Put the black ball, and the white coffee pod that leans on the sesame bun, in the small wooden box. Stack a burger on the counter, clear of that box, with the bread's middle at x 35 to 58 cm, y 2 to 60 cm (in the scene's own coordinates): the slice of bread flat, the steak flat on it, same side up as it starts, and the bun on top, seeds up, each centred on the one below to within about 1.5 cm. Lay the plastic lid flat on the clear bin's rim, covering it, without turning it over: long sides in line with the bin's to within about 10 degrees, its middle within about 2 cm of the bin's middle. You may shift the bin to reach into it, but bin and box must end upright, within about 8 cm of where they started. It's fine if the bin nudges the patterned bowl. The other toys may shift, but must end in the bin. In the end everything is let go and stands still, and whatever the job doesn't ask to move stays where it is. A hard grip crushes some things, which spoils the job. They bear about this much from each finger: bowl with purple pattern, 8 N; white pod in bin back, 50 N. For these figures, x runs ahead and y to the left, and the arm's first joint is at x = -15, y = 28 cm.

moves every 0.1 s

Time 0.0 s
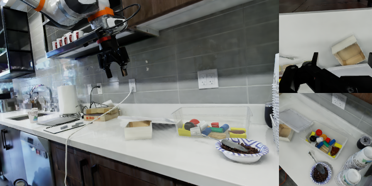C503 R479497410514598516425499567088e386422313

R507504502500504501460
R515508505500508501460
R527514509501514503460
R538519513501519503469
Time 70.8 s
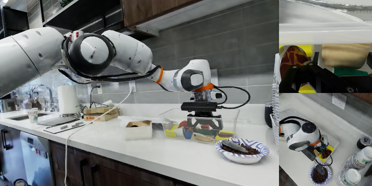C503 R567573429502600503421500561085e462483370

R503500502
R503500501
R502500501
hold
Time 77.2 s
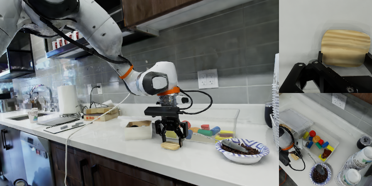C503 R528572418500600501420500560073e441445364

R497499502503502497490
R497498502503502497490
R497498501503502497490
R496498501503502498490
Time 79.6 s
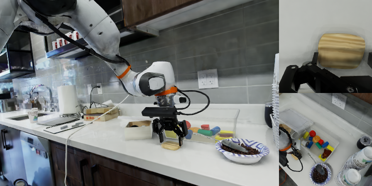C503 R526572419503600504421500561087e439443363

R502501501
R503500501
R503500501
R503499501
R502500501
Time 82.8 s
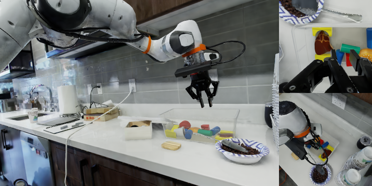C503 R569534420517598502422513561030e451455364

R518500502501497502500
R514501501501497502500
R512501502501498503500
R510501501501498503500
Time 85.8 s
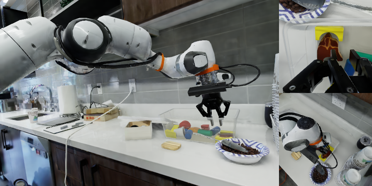C503 R577556420513599501420510559030e462476366

R513535505502500498500
R512532505502500498500
R511527505502500498500
R510524505503500497500
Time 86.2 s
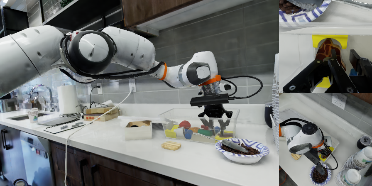C503 R578566420512599500420509559030e464482367

R509521504503500497500
R508519504502500497500
R506517503502500497500
R505520503502500498500
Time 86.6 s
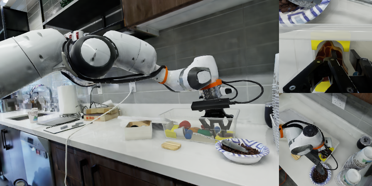C503 R579569421513599501420510559030e464485367

R503520503
R501520504
R499519505
R498519506
R496520506
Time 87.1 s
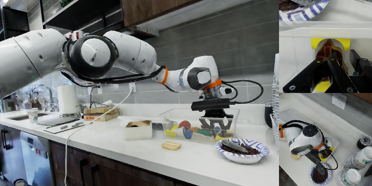C503 R580569421513599502420510559030e464485367

R495520506
R493520506
R492520506
R490520506
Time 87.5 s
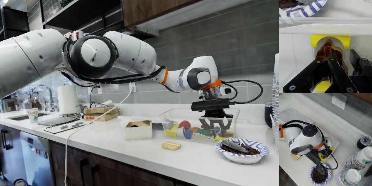C503 R580569422514599502420510559030e464485367

R489520506
R488520506
R486520506
R485520506
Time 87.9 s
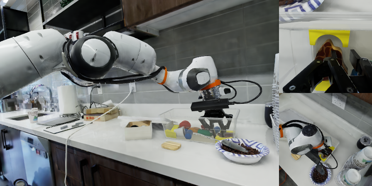C503 R580569423515599503420511558031e464485367

R484520506
R483520505
R482520505
R481520505
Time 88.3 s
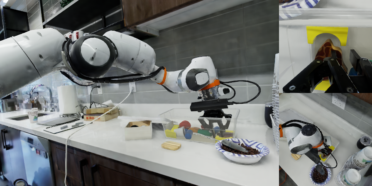C503 R580569424516599503419511558031e464484368

R481520505
R480520505
R480520505
R479520505
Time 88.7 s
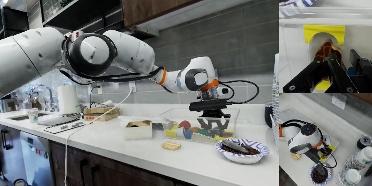C503 R579569425516599503419511558031e463483368

R479520505
R479520505
R479520505
R478520505
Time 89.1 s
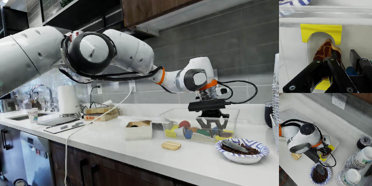C503 R578569426516599504419511558031e463482368

R478520505
R478520505
R478520505
R478520505
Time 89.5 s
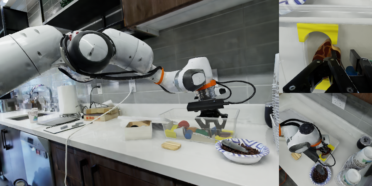C503 R577569427516599504419511558031e462481369

R478520505
R478520505
R477520504
R477520504
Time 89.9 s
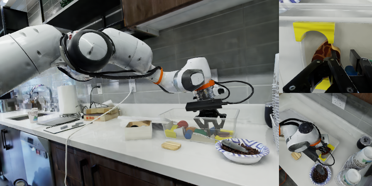C503 R576569428516599504419511558031e462480369

R477520504
R478520503
R480520502
R481520501
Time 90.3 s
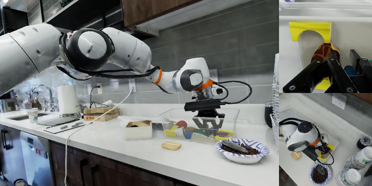C503 R575569429516599504419511558031e461479370

R482520500
R482520500
R482520500
R482520500
R482520500
R481520500
R480520501
R479520501
R477520502
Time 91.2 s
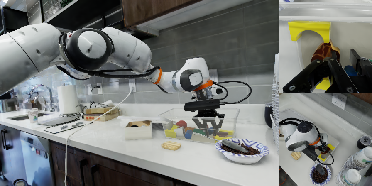C503 R575569429516599504419511558031e461479370

R478519502
R479518502
R487511501
R494504500
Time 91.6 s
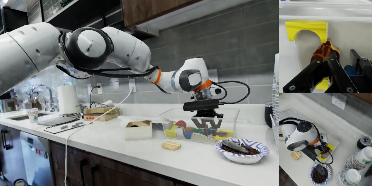C503 R574569429516599504419511558031e461479370

R496500500
R499496500
R501492501
R502489501
